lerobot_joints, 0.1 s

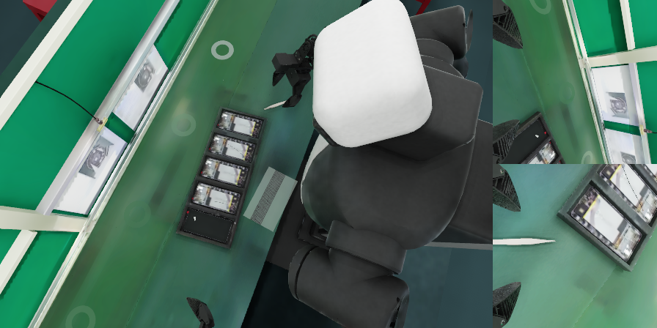R joints 36 -25 -12 -136 26 52 62, 253 -308 49, 31 29 -91, 68 -73 0, 92. L joints 34 9 61 -141 0 44 -76, 266 450 243, 74 -29 -60, -38 -92 -4, 92. Camera 165 212 959, 10 -24 -97, -92 -39 0
{"right_j1.pos": 35.7, "right_j2.pos": -25.4, "right_j3.pos": -11.7, "right_j4.pos": -135.8, "right_j5.pos": 25.7, "right_j6.pos": 52.5, "right_j7.pos": 62.4, "right_grip.pos": 100, "left_j1.pos": 33.8, "left_j2.pos": 8.6, "left_j3.pos": 60.6, "left_j4.pos": -140.5, "left_j5.pos": -0.1, "left_j6.pos": 44.2, "left_j7.pos": -76.4, "left_grip.pos": 100}

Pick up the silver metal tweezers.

{"right_j1.pos": 36.0, "right_j2.pos": -25.3, "right_j3.pos": -11.5, "right_j4.pos": -135.9, "right_j5.pos": 25.8, "right_j6.pos": 52.4, "right_j7.pos": 62.3, "right_grip.pos": 100, "left_j1.pos": 33.8, "left_j2.pos": 8.6, "left_j3.pos": 60.6, "left_j4.pos": -140.5, "left_j5.pos": -0.1, "left_j6.pos": 44.2, "left_j7.pos": -76.4, "left_grip.pos": 100}
